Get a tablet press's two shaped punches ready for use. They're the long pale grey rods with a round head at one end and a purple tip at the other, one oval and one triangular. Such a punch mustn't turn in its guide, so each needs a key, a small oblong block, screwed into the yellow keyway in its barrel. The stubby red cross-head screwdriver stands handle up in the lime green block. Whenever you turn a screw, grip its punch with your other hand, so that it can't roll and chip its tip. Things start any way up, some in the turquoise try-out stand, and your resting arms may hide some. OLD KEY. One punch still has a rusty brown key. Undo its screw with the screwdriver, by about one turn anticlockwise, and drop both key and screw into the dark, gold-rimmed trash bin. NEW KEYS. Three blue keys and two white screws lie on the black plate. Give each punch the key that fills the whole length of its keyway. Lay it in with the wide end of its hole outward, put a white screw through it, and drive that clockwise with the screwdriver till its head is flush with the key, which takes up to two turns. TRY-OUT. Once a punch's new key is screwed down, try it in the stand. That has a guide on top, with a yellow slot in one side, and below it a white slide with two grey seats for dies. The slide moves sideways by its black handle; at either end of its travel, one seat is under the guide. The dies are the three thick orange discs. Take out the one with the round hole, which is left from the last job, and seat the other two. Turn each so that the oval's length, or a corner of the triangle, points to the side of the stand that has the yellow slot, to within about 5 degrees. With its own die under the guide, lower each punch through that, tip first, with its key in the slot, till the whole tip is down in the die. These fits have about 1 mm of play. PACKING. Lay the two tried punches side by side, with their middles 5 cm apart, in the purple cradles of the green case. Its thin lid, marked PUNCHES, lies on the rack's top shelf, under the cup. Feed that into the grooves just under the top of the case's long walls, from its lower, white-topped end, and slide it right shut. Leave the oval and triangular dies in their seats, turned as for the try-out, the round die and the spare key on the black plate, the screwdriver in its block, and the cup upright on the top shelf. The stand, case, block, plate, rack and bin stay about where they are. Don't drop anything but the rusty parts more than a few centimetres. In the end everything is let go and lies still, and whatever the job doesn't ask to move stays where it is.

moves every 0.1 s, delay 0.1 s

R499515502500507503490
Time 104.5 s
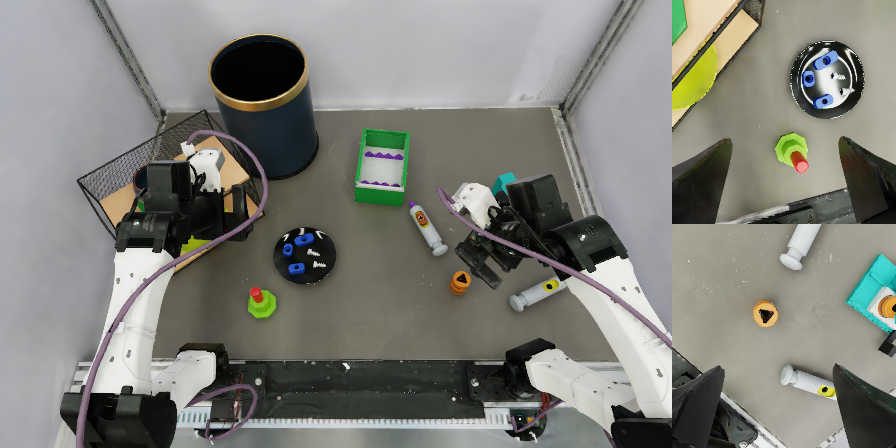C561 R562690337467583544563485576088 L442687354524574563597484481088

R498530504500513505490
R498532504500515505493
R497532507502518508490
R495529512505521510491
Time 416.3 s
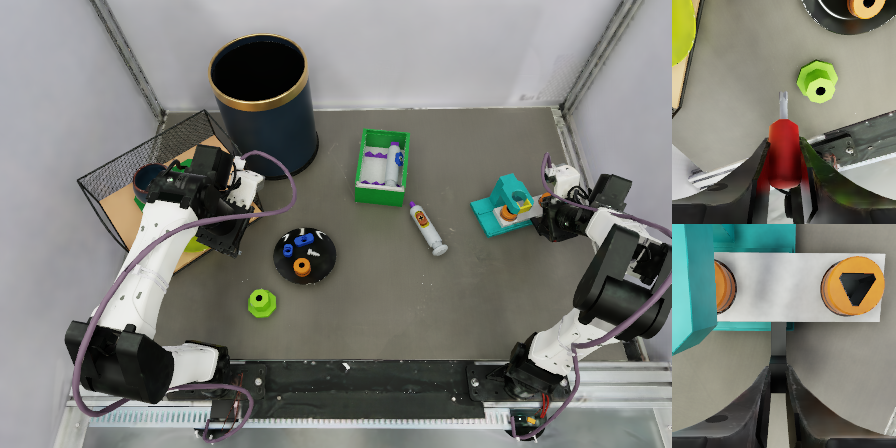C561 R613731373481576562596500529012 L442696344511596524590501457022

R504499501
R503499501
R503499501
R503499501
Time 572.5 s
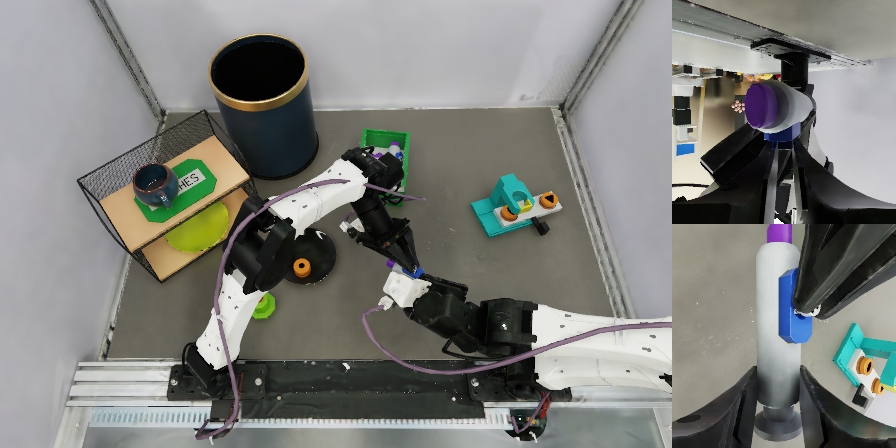C561 R540711329469561573540439568032 L531706335545571446574504567013

L500497500
L500497500
L500497500
L500497500500500499514
L500497500
L500497500
L500497500501500499491
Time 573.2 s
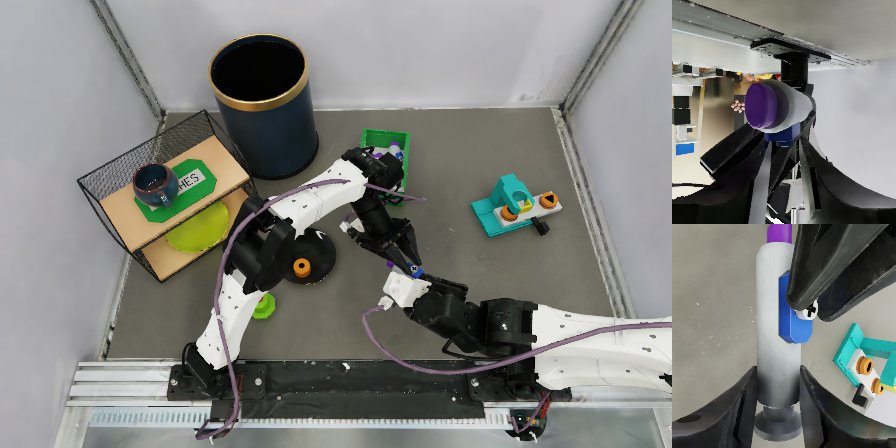C561 R540711329469561573540439568032 L531706335545571446574504567026

L500497500501500499489
L500498500500500499491
hold
hold
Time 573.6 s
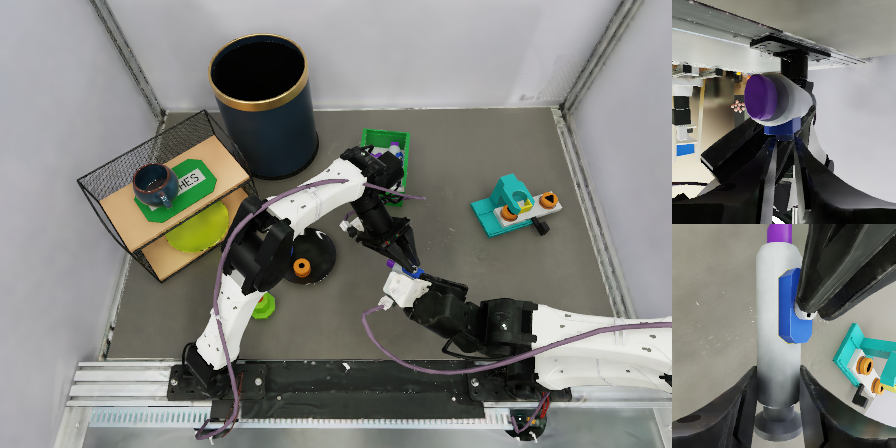C561 R540711329469561573540439568032 L531704335546571446574503567015

L500502500
L500502500
L500502500
L500502500
L500502500
L500503500
L500502500
L500502500
L500502500
L500502500
L500502500
L500502500
L500502500
L500502500
L500502500
L500501500500500501508
L500499500500500501508
L494484501502500501507
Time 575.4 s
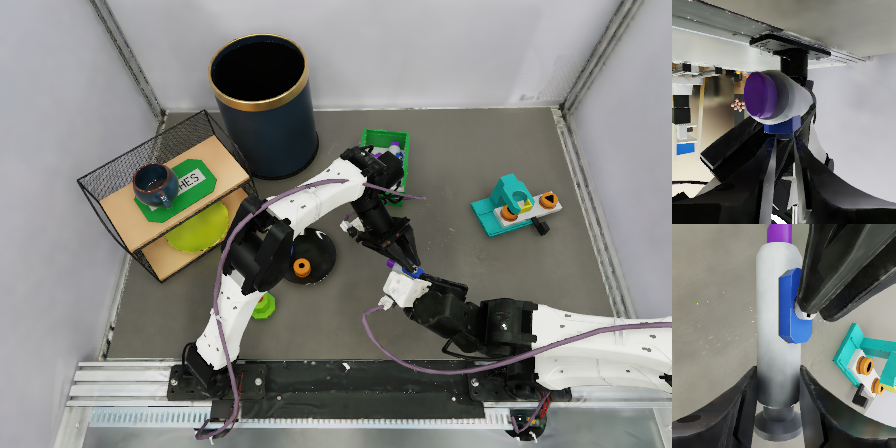C561 R540711329469561573540439568032 L531704335546571446574503567022

L489470503504501501500
L474473501509502501500
L462480499515504501500
L448493498519504503500
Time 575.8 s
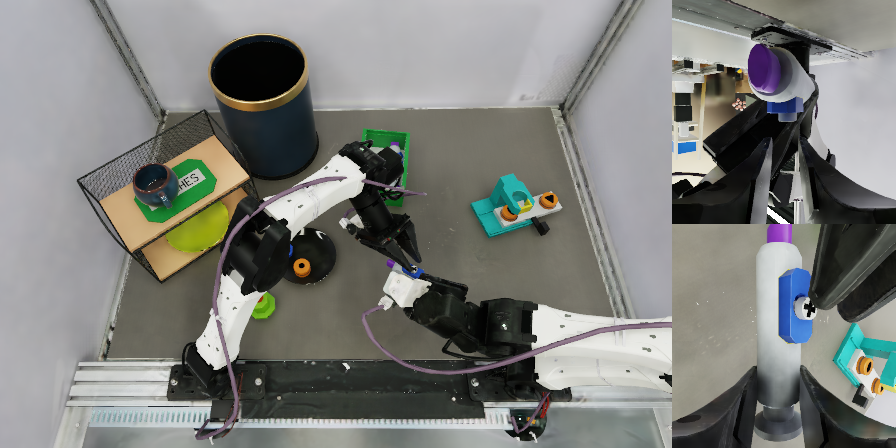C561 R540711329469561573540439568032 L528700334545572447575502566023

L456497499518504503500
L458501503520506502507
L459506504521507503507
L452511503522507505505
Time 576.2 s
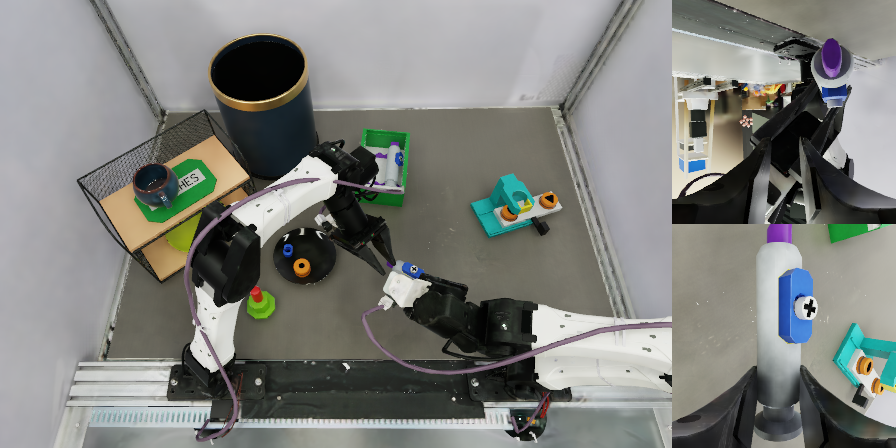C561 R540711329469561573540438568032 L515700333542578454577496564029

L458507504520506504500
L458505505521507504500
L457506504521508505500
L450511503521508507500
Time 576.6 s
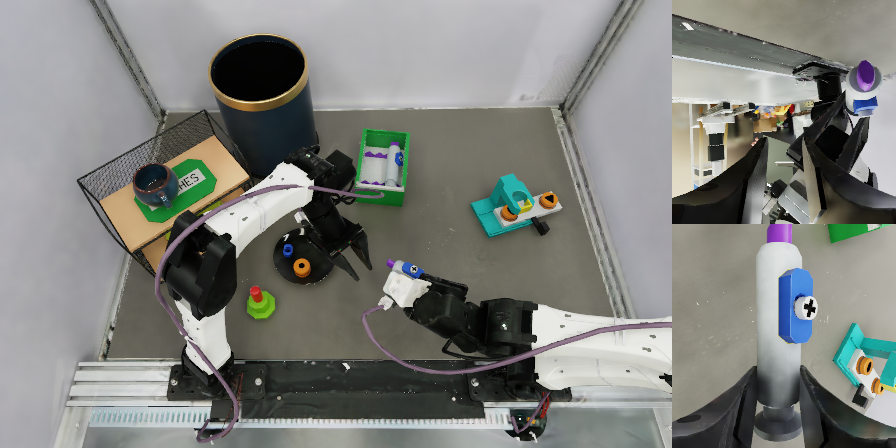C561 R540711329469561573540439568032 L503702332538585463580490560029

L457509504519507507500
L456508505519508508507
L455508505519509509507
L449511504519509510505
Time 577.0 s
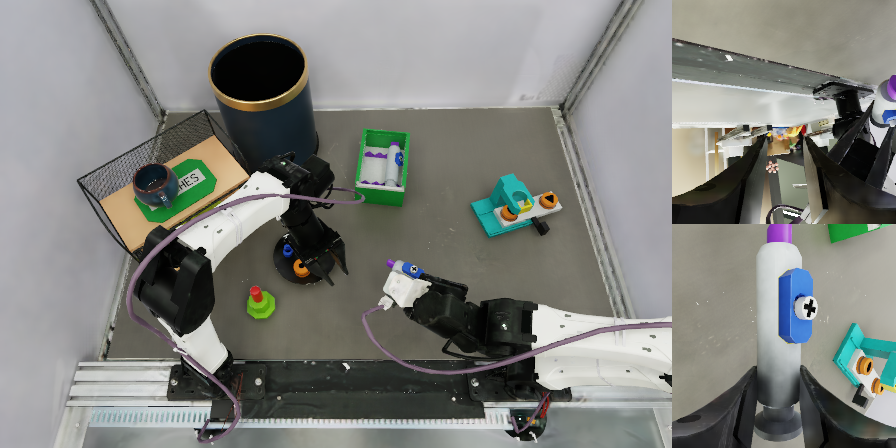C561 R540711329469561573540438568032 L491704331532591472583487554036

L455509504517508509500
L454508505517508510500
L453509505516509511500
L447511504516509513500
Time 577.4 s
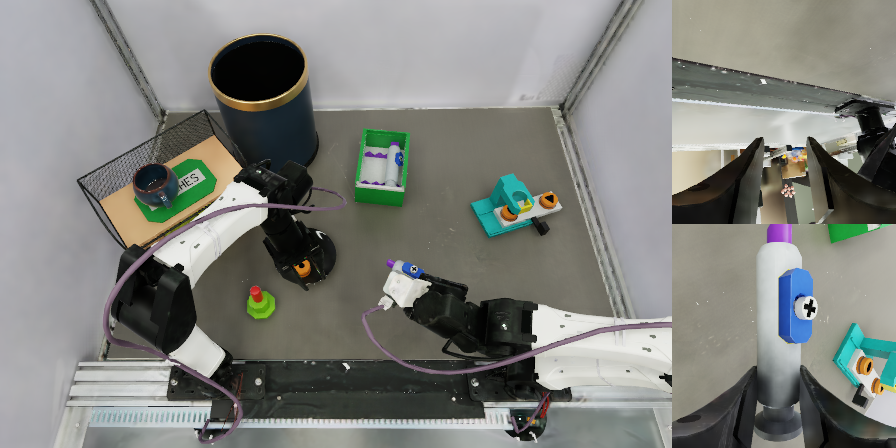C561 R540711329469561573540438568032 L479706330525595481586487549036

L454509504514508512500
L453508504514509513506
L453509504513510514506
L451510503512509515505
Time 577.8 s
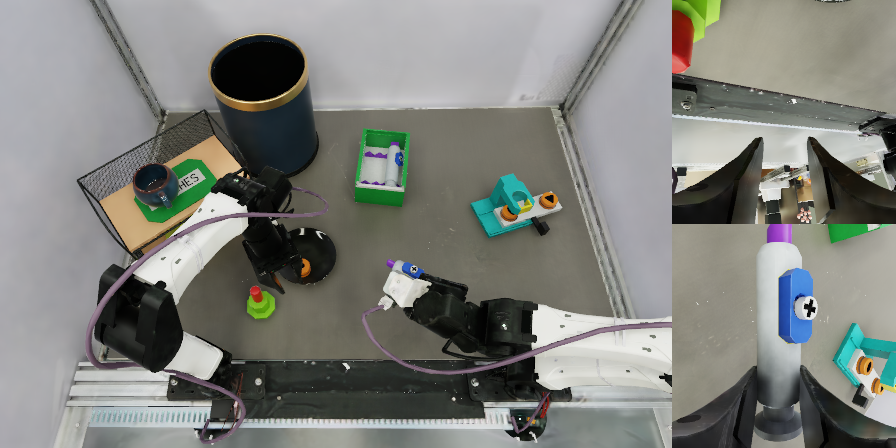C561 R540711329469561573540438568032 L467708329518598489590489543041

L453508503511509514500
L464505504510508512500
L471508505508507510500
L476511505507506510500
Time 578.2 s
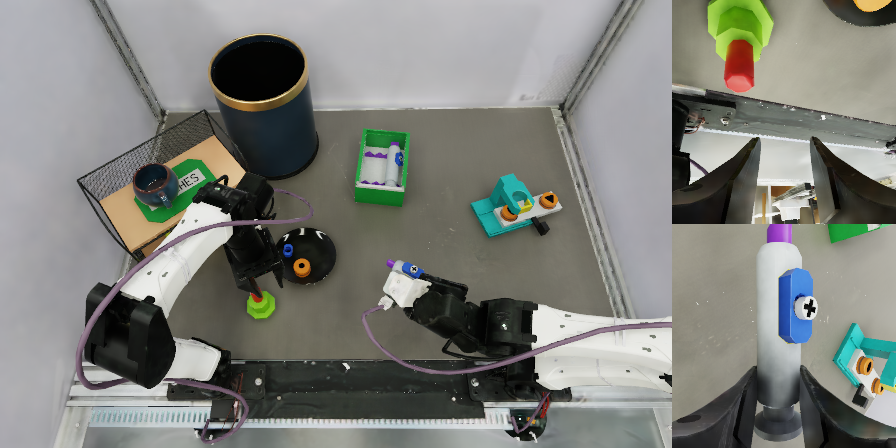C561 R540711329469561573540438568032 L458710328510599494592493537041

L478513505506504509500
L480511506507504508500
L482509507507503507500
L483507508507503507500
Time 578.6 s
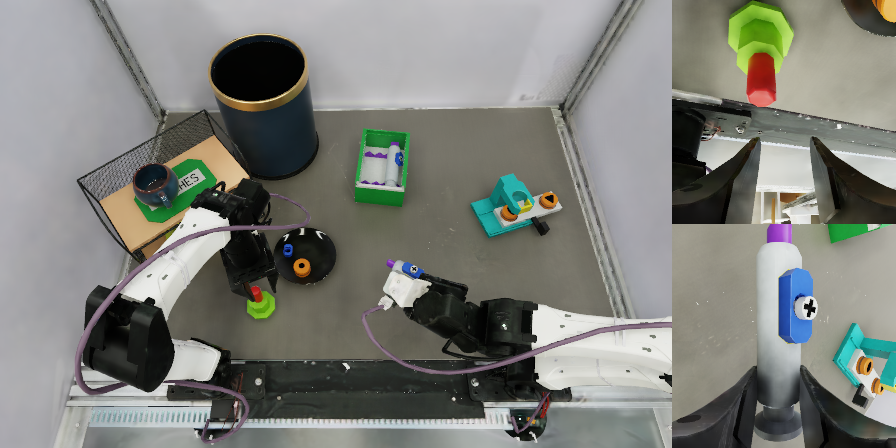C561 R540711329469561573540438568032 L455714328506600494594496535041

L483507508506503507500
L483508508506503507500
L484507507506502507500
L487504507506502506500
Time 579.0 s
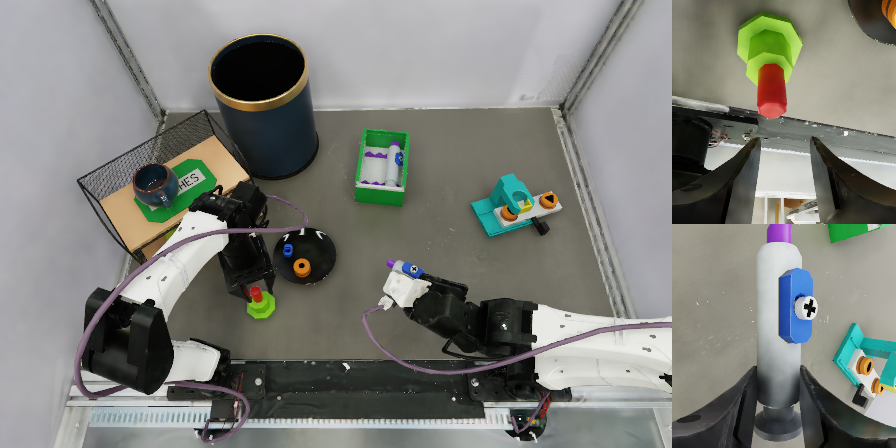C561 R540711329469561573540438568032 L453716328505600495594497534041

L489501507506502506500
L490500507505502505500
L490500507505501505500
L490500506505501505500
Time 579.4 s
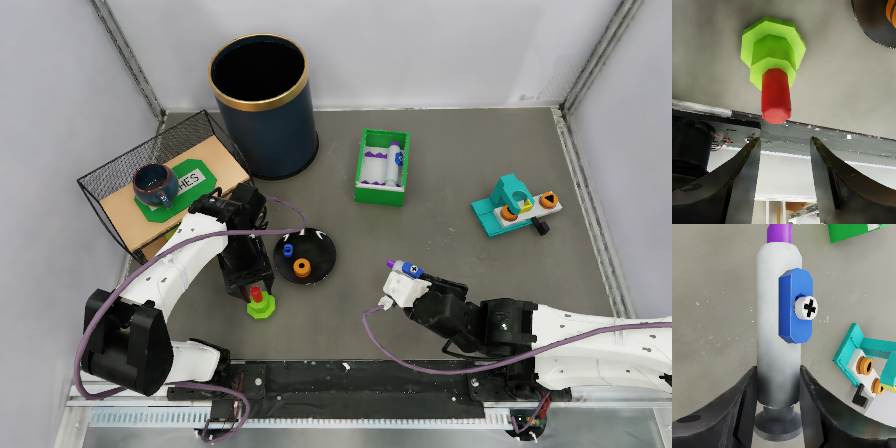C561 R540711329469561573540438568032 L452716328504600497594497533041

L491500506504501505500
L493500504503501504500
L496501502
L498501501
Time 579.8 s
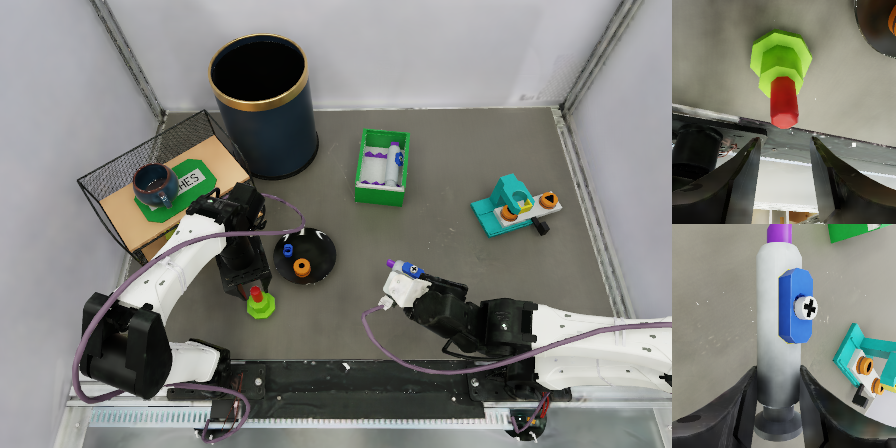C561 R540711329469561573540438568032 L450716329500600501595500532041

hold
hold
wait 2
L501508499
L501515499
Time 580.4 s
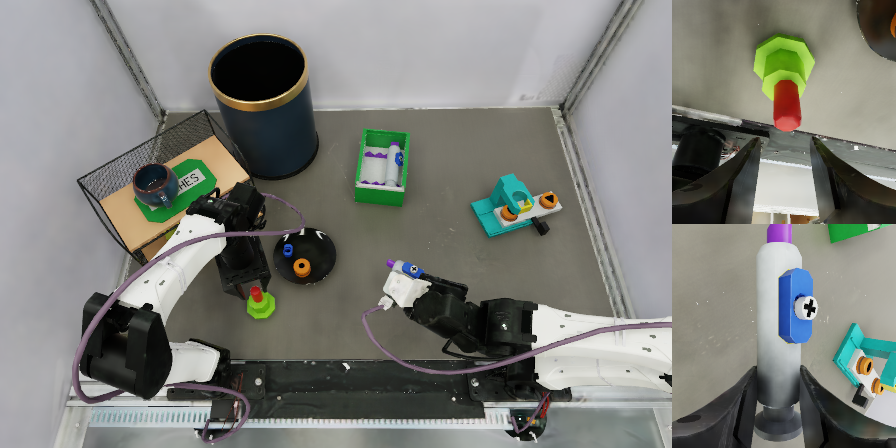C561 R540711329469561573540438568032 L450717330499600501595500532041

L501514500
L502514502500499499500
L503513504
L502515503
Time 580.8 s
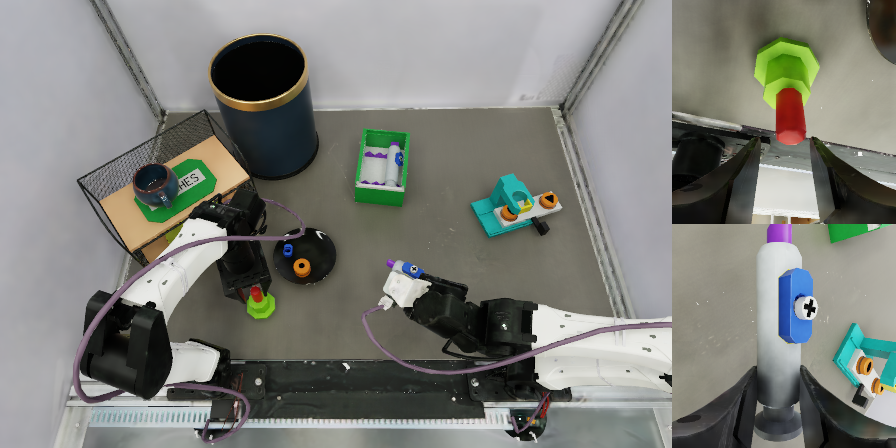C561 R540711329469561573540438568032 L449721329499600501595500532041

L502512502
L502510503
L503509503
L502510502499498499500
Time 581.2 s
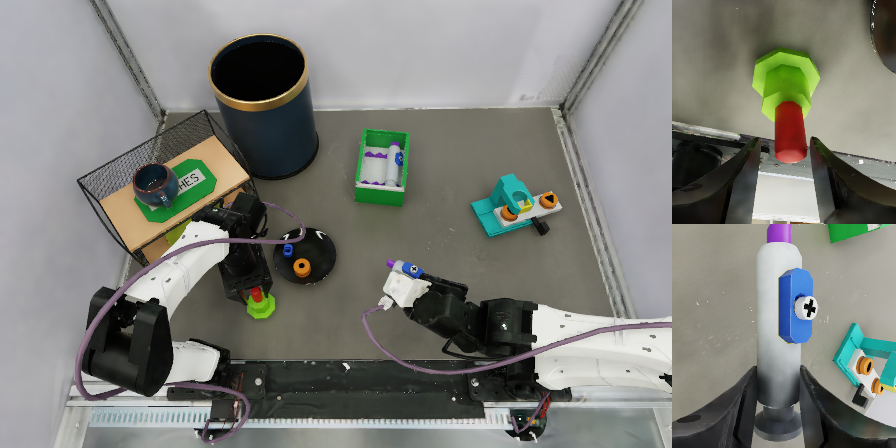C561 R540711329469561573540438568032 L449724329499600501595500532041

L502511501
L502511501
L503508501
L503505501
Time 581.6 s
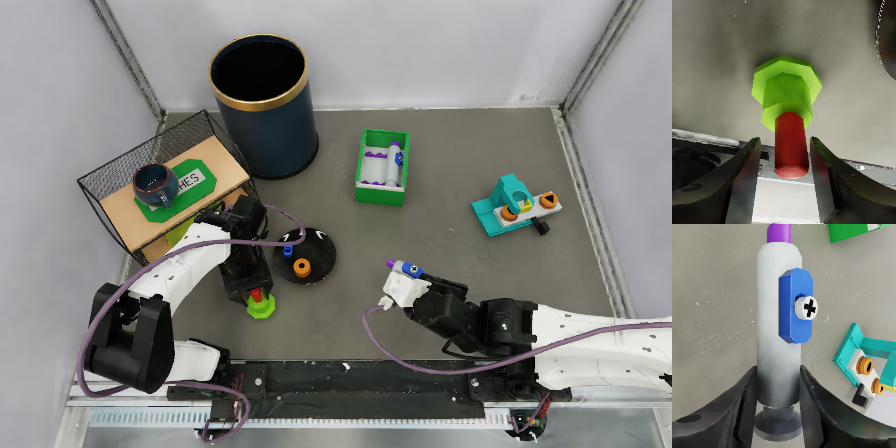C561 R540711329469561573540438568032 L449727329499600501594500533041

L503503502
L503502501
L502502500
L502502500
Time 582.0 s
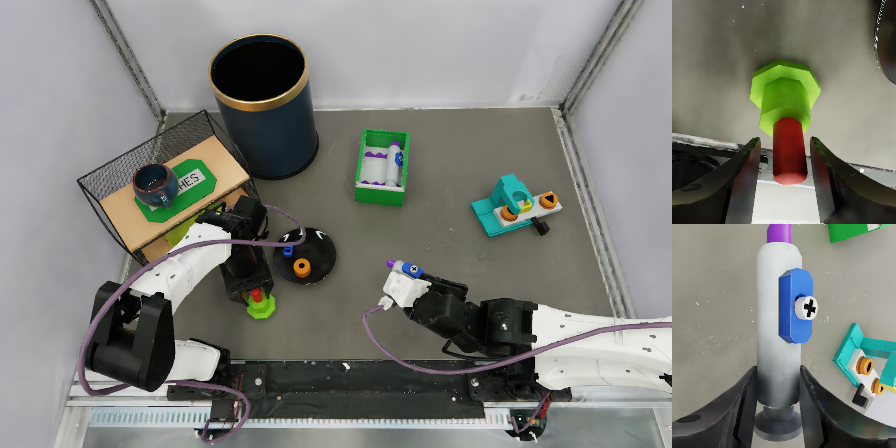C561 R540711329469561573540438568032 L449727330499600501594500533041

L502501500
hold
hold
hold
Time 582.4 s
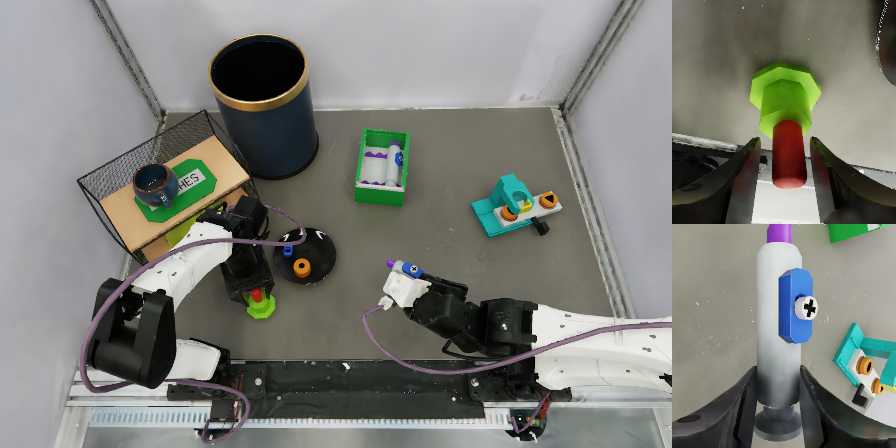C561 R540711329469561573540438568032 L449728330499600500594501534041

L501499499500500500460
L501499499500500500460
L501499499500500500470
L501499499500500500479
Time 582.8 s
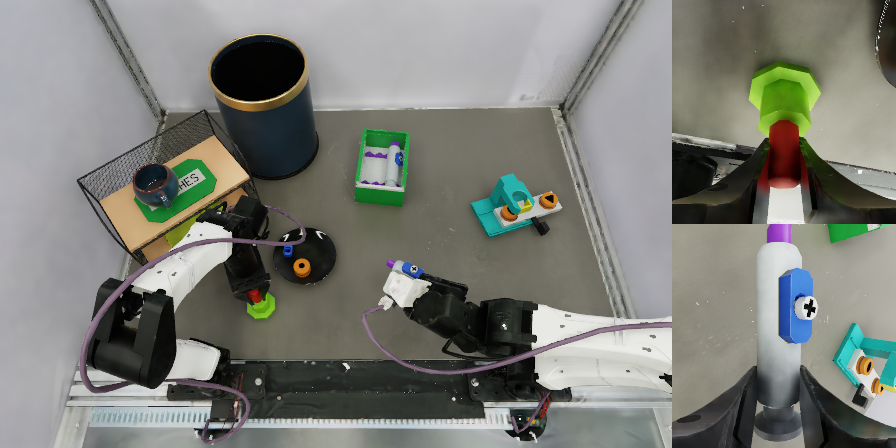C561 R540711329469561573540438568032 L450728330499600500594501534022

L501499499500501500479
L500499500500501500479
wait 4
R493502502498507498490 L500494499
R487503504496515497490 L500489499
R481502506496522496490 L500483499
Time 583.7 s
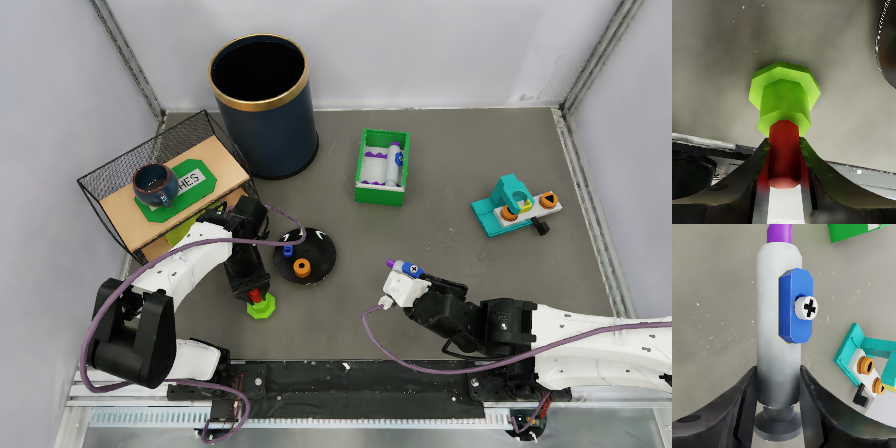C561 R539711330472562574542439567032 L450727330499600500594501534022

R480504506497526495490 L500478501
R484503505500528496490 L500475502
R487499504503528496490 L500474502
R487499505507528495490 L500475500
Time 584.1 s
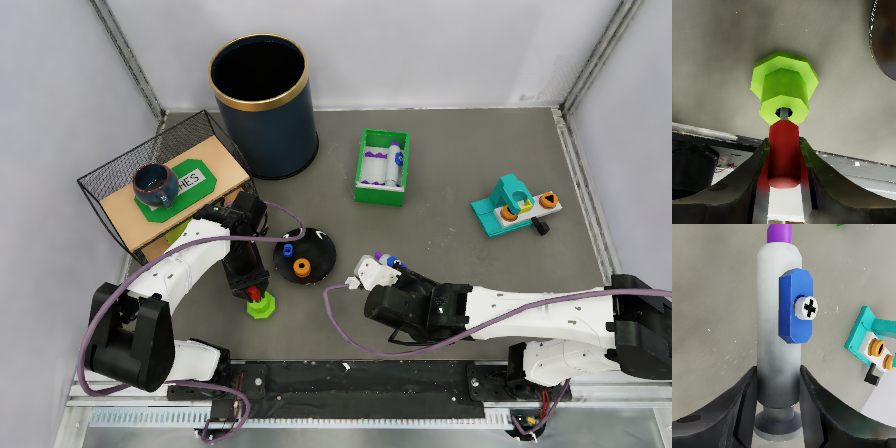C561 R529713333494567574554439559032 L450722330499600500594501534022

R490500504510528493490 L500474501
R493500504513526492490 L503466502502500499490
R495497504515523491490 L505457503503499498490
R503494502514518491490 L505460502504499497490
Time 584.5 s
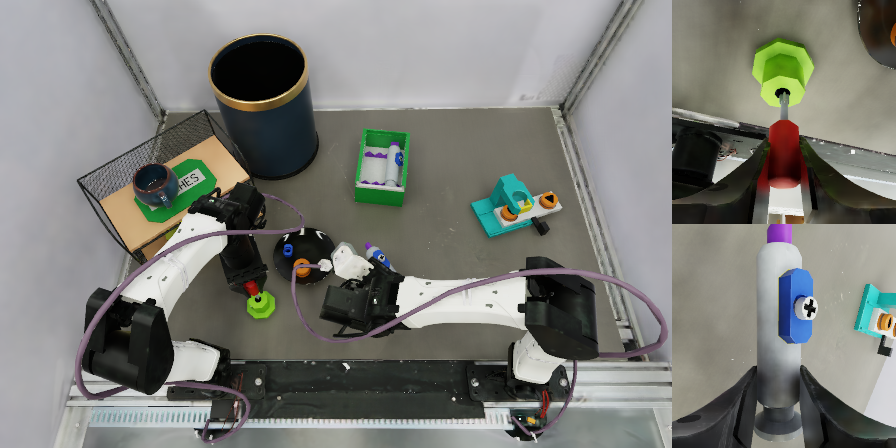C561 R520716335515562577565435539032 L450715331500600502594500535022

R504491502515514491490 L509458501505499496490
R504489502516512490490 L512458500505498495490
R500489503517511489490 L516453502506498493490
R503489502514507489490 L513464503505498494490
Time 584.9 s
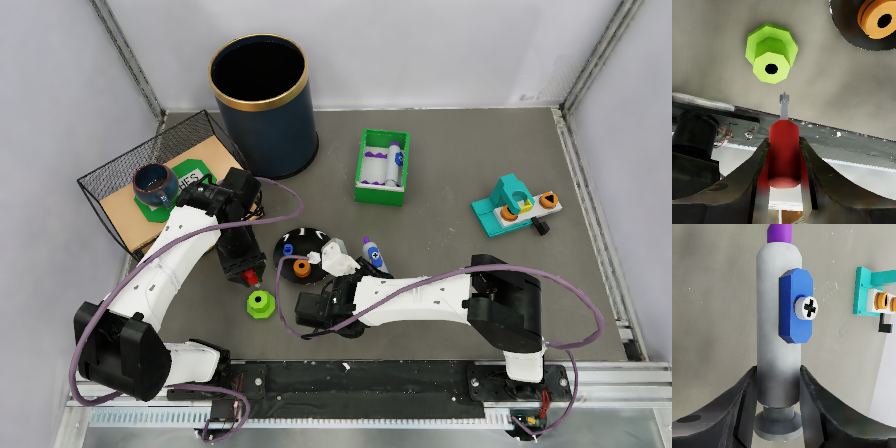C561 R515717337528553580569431522032 L453703333504600507593494535022

R511488500510503489490 L514464502505497494490
R517484498507500490490 L516464501505497493490
R515482498505498490490 L520456504507497492490
R513484498504498490490 L516465505506498493490
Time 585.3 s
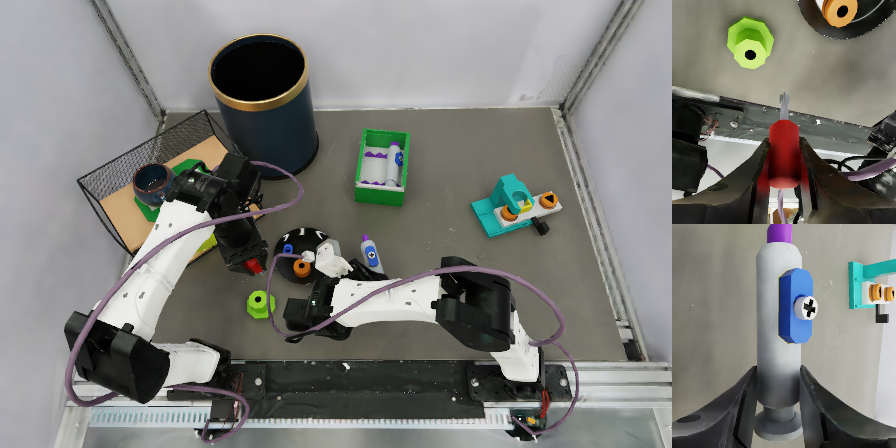C561 R515718337532548581570430514032 L458690335511598515592484537022

R513485498503497490490 L517466504505497493490
R512486498503498491490 L519467504505496492490
R511489499502498492490 L525459506507496491490
R510491499500499493490 L521467506506497492490
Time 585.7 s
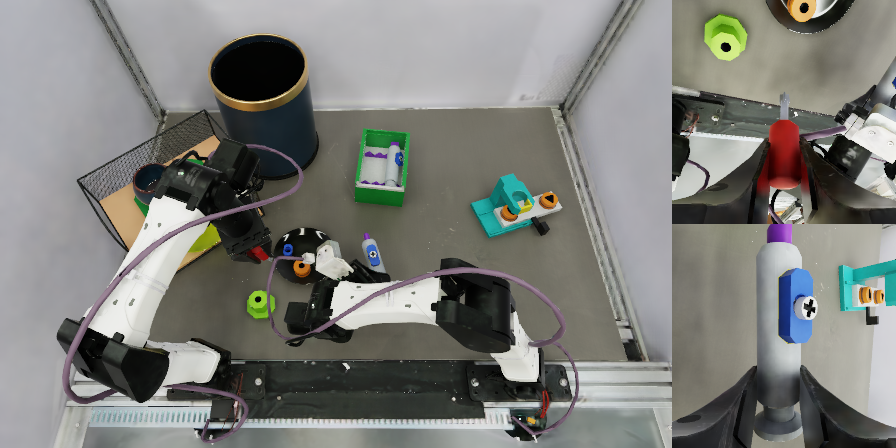C561 R516716337533544583567426513032 L462682336516596521590477538022

R508494499499500495490 L523469506505496492490
R506497499499500497490 L525471506505495491490
R503498499 L532465509506494489490
L526471508506495491490
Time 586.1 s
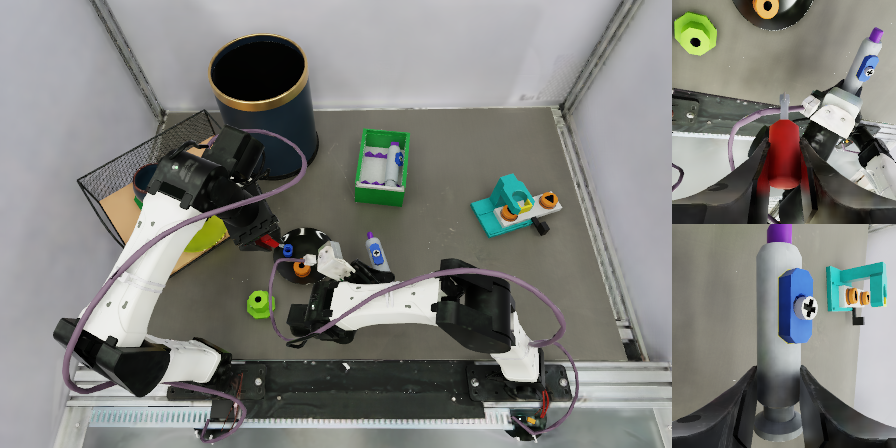C561 R518715337534543584563423513032 L469673338523594527586468539022

L530476508506494490490
L536482508505493490490
L545480510506492488490
L550487515506490488490
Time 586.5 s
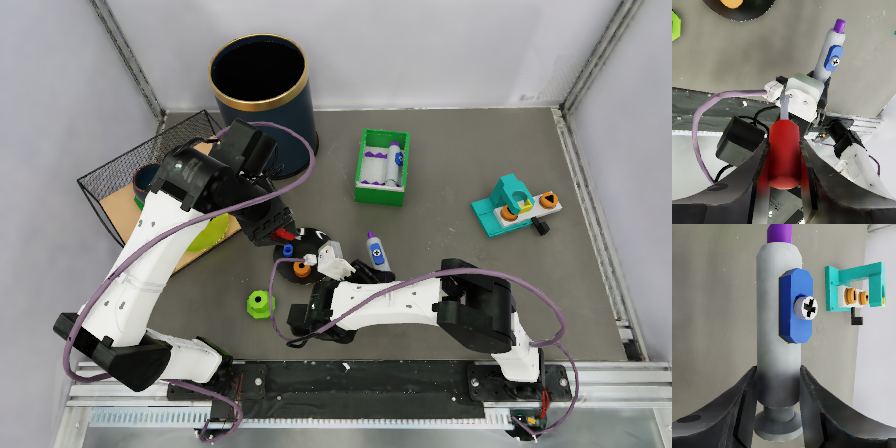C561 R518714337534543584563423513032 L478668337529591528582461541022

L550497518504488490490
R500502500 L549506519502487492490
R500502500 L536507518502489494490
R500502500 L534514518500489497490
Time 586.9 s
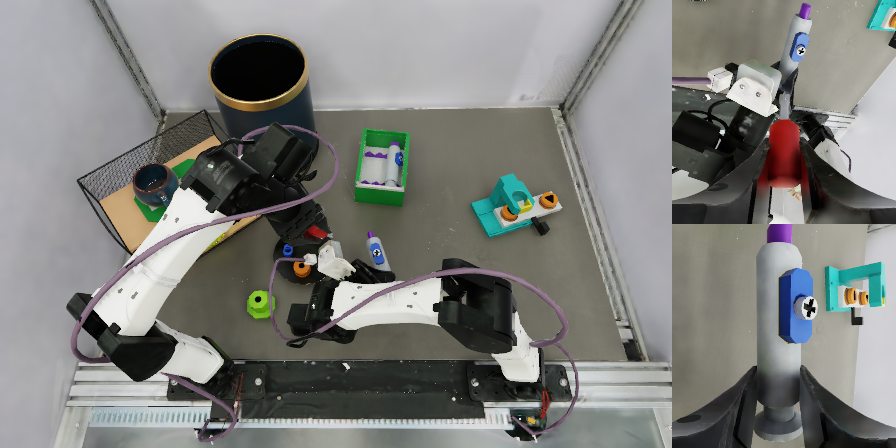C561 R518714337534543584563424513032 L491669338533590529576456547022

R500502500 L532520516497489500490
L537526514494489502490
L540531514490489505490
L537527515489489506490
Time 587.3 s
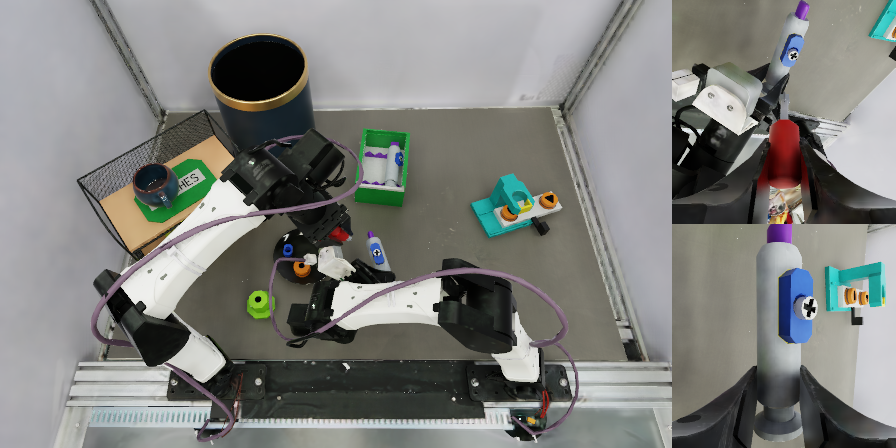C561 R518714337534543584563424513032 L500678340527594522574465557022

L529515514493491504490
L521511510493492505490
L514509504493494505490
L513509503493495505490
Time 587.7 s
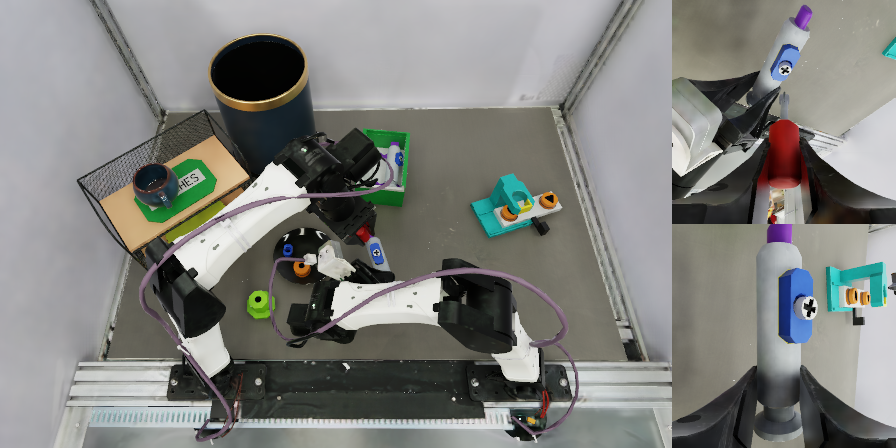C561 R517714337534543584564424513032 L508685344519597514571476566022

L511510502493496505490
L507510499495498504490
L505507499497499502490
L504505498
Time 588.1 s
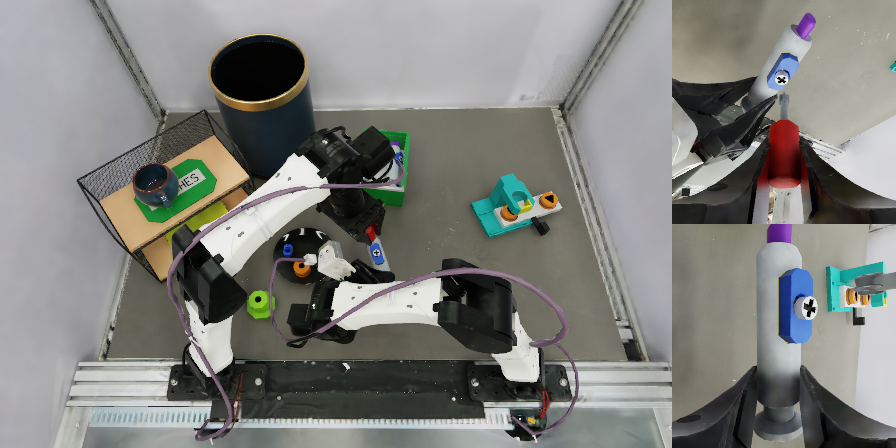C561 R518714337534543584564424513032 L510688345515598510570483569022

L505506498
L505509498
L505511499
L506509499
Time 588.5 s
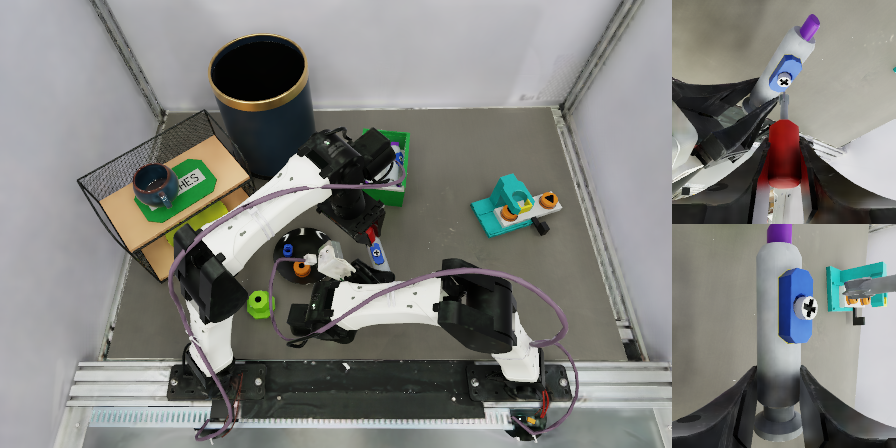C561 R518714337534543584564424513032 L510690345513599509570484570022

L507504500
L506502500
L506501500
L505501500
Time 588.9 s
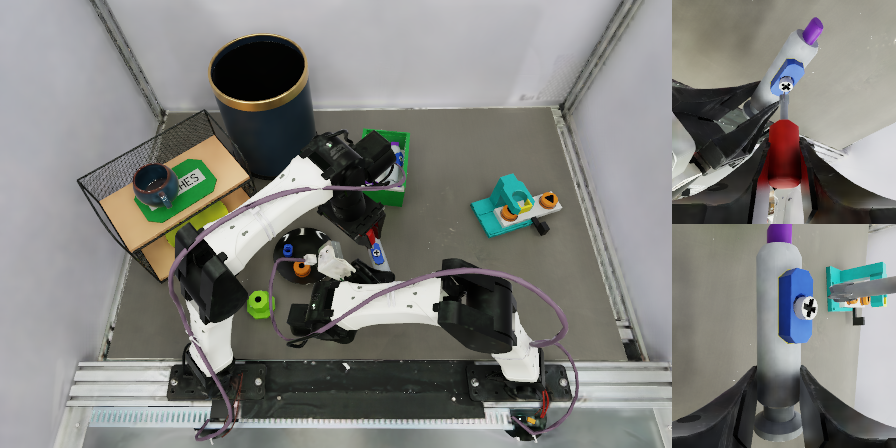C561 R518714337534543584563424513032 L510691345514599509570484570022

L505501499
L504501499
L503501499
hold
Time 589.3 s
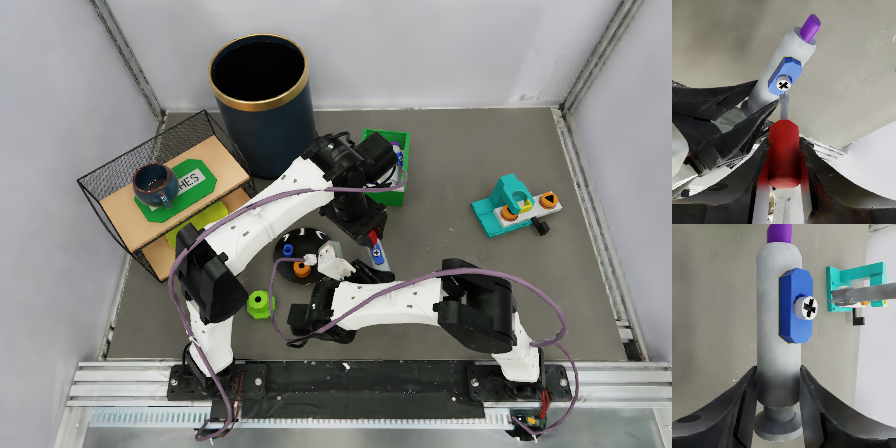C561 R518714337534543584563424513032 L511691345514599509570483569022

hold
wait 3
L500500500501508502490
L501501500501516504490
L502502500503528506490
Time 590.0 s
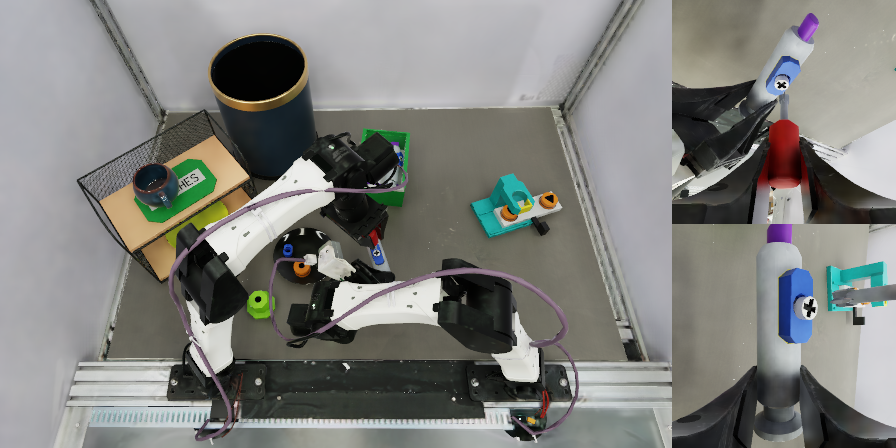C561 R518714337534543584564424513032 L511691345515599509572483567022

L503503500503539508490
L501503498504546510490
L499503496503550510490
L496502495503546510490
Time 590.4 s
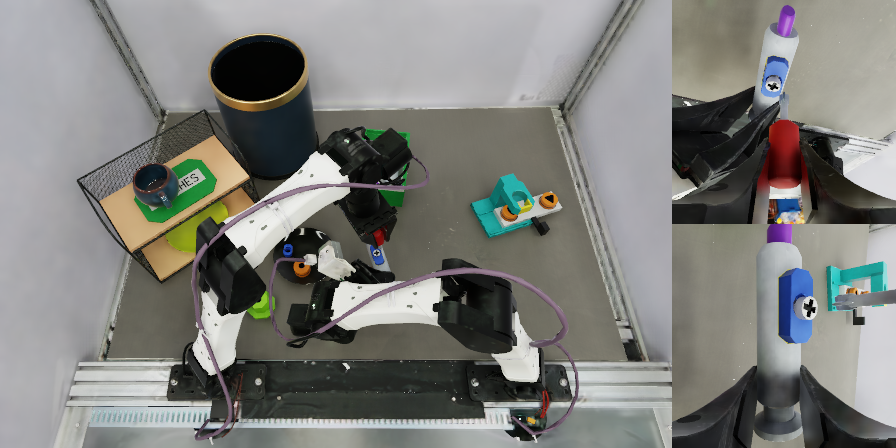C561 R518714337534543584564424513032 L515693345513599507592485537022

L493502495502541510490
L491501496502528508490
L490500498501518506490
L489500500501510505490
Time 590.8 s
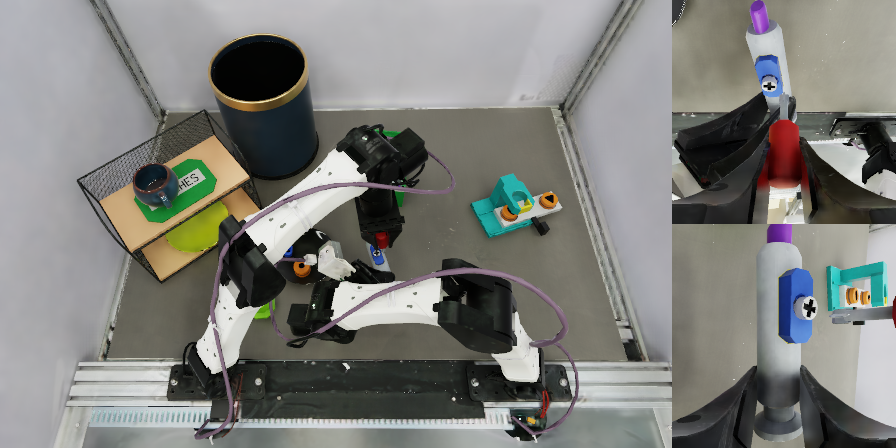C561 R518714337534543584564424513032 L516693344510599505599489508022

L491499501501506504490
L493499502502504503490
L494499503502503503490
L495499503502502503490
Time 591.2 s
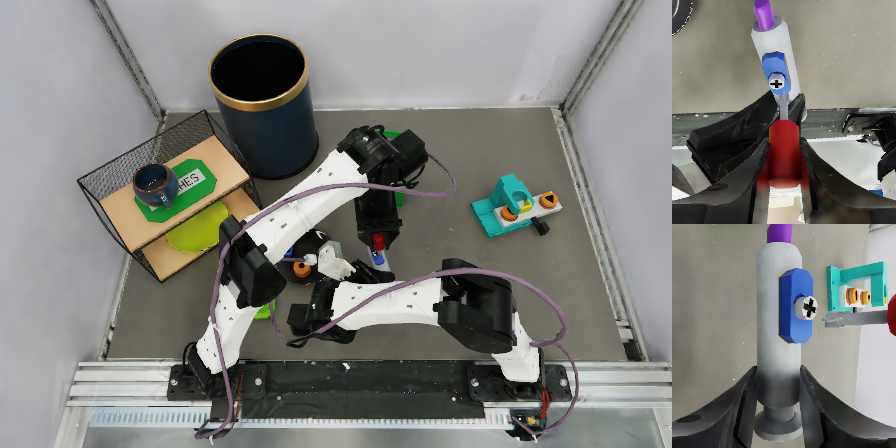C561 R518714337534543584564424513032 L514693343508600504600491503022

L497498503
L498500502
L499501501
L499502500
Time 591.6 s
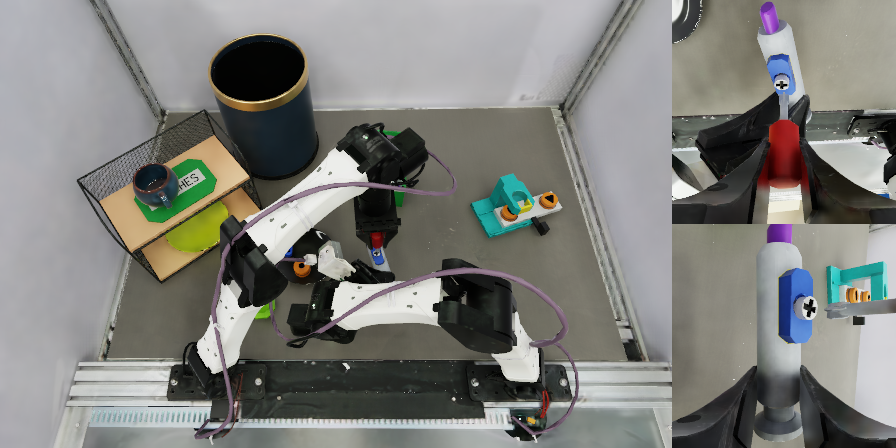C561 R518714337534543584564424513032 L513693344507600506600493502022

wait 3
L501504501
L501507501
L501509502
L501510502
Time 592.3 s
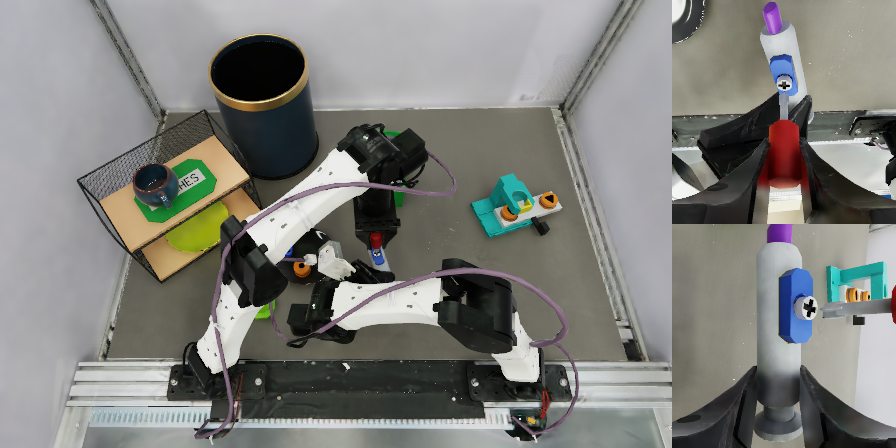C561 R518715337534543584564424513032 L513694344505600505600495502022

L503508504
L503506504
L504503504501500497490
R499498501 L504501504502500496490
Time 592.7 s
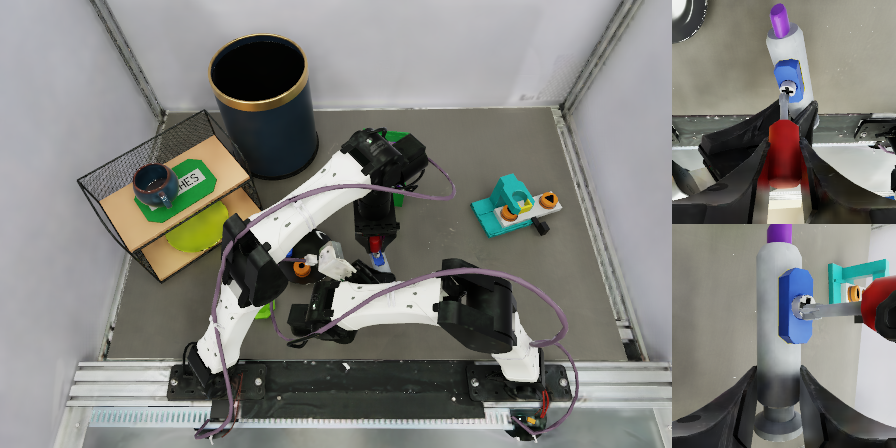C561 R518715336535545582564424514032 L513697343503600503600496502022

R499497502 L504499505502500496490
R499497502 L504499505502499496490
R499496503 L504498505502499496490
R499496503 L505498504502499496490
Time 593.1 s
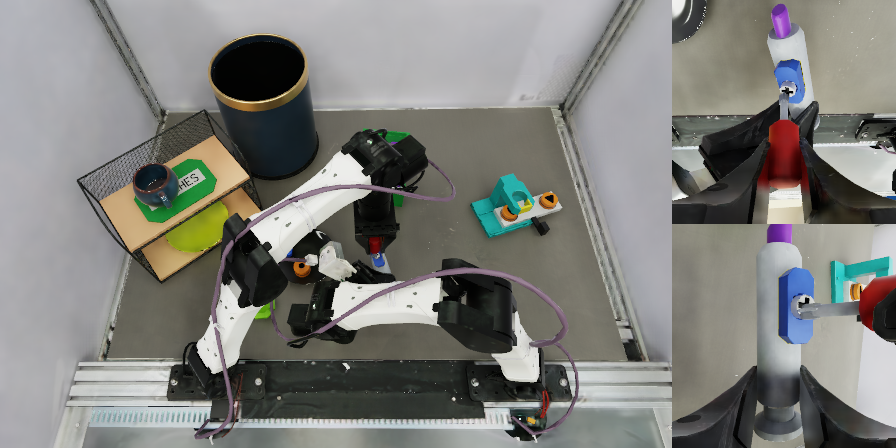C561 R518716336535545582564425514032 L513697343504600503600496502022

R499496502 L505498503502500497490
R499496502 L505498503502500497490
R499496502 L504498503
R499496502 L503499503
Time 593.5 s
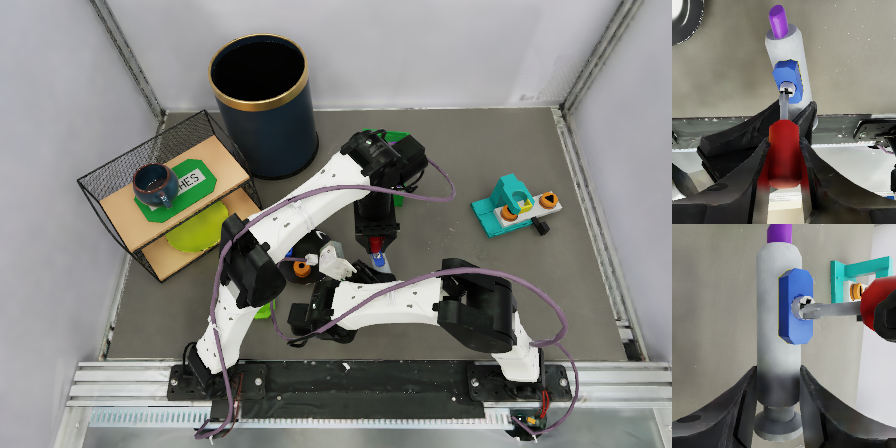C561 R518716336535545582564425514032 L513697344506600505600494502022

R499496502 L502499502
R499497501 L500500500
R499497501
R499497501
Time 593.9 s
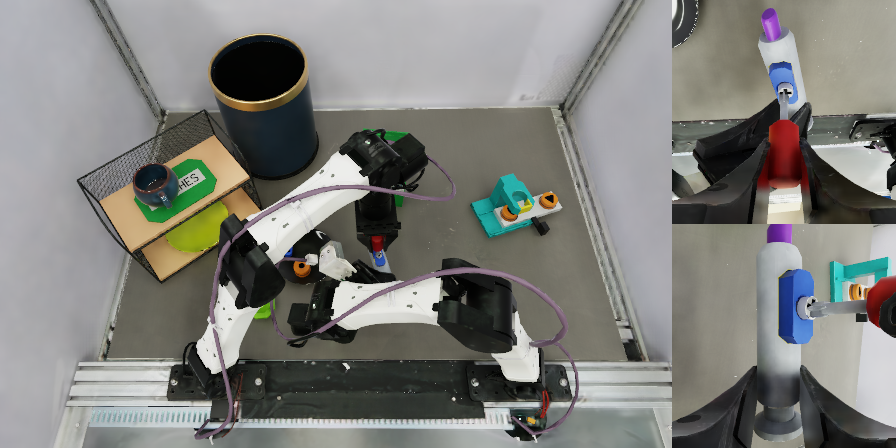C561 R518715336535545582564424514032 L514696344507600505600493501022

R499497501 L499497500
R499497501 L499492499
R499497501 L499488499
R499498501 L498485499
R498502498 L497491497
R499507495495502502490 L493498494496500504490
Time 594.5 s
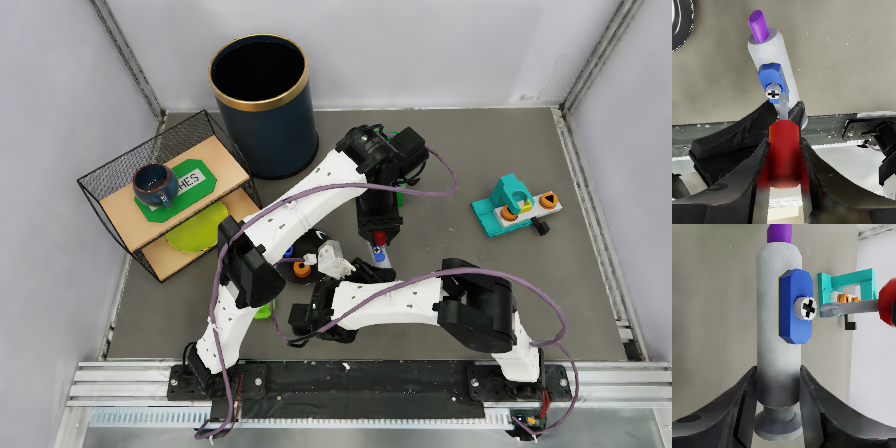C561 R518712339534538586561422511032 L516691346512599510599487501022

R499508493494502502490 L490503491494500506490
R499508494494502502490 L490504492494500506490
R499508494494503502490 L491504491496508506490
R499508494495502502490 L492503492497516506490
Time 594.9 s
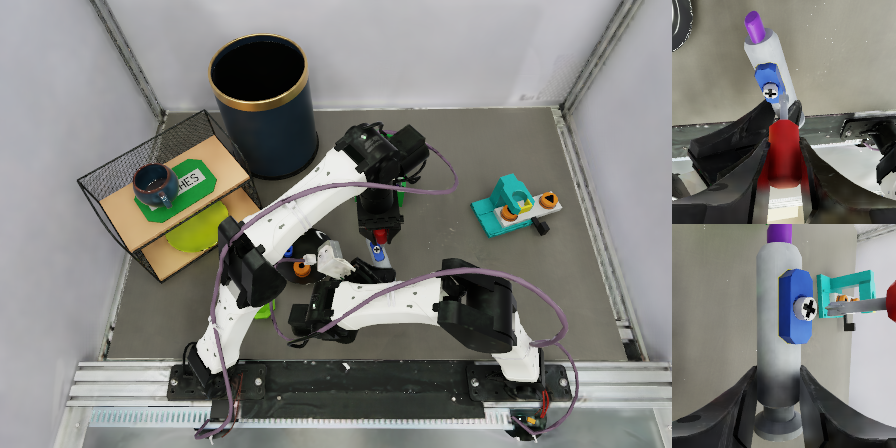C561 R518713338534539585561422512032 L516692346511599509599489501022

R499506496496502502490 L492502492500529506490
R500505497497501501490 L492501493502538506490
R500504498 L492501493503545507490
R499502500 L493501491504549507490
